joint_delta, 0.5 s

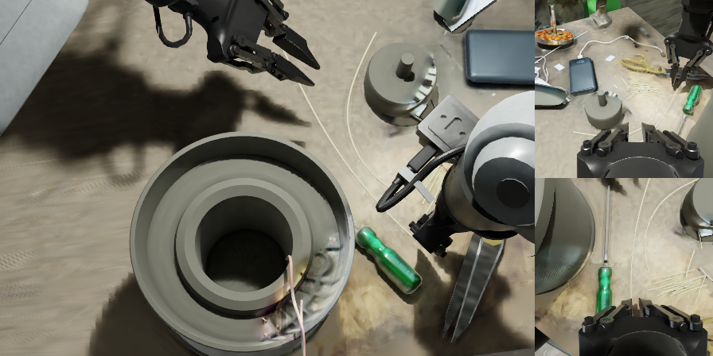R joints 92 39 -136 136 142 -40 30, 293 -223 35, 10 5 -99, 50 -86 0, 12. L joints -19 -77 47 -60 -31 11 83, 469 -141 116, -41 -62 -67, -84 55 0, 20. Camera 132 -2 871, 30 -8 -95, -27 -96 0

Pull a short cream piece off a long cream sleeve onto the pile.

R499592463502497578431499 L500500500499500500500499
